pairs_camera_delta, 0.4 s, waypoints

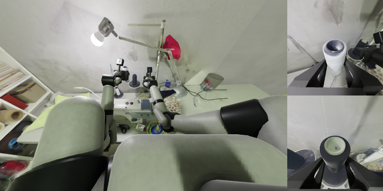R 46 -165 779, -5 -38 93, 100 -3 4, 50. L -141 -175 645, 25 -38 89, 96 19 -18, 45. Base. Camera 695, 0 -70 -72

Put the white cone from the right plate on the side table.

R: position x=-1 y=+2 z=+2 rotation rx=+0.0 ry=-0.2 rz=+0.1 grip=-42 | L: position x=+0 y=+0 z=+0 grip=-45 | base forward=+0 left=+0 turn_left=+0.0
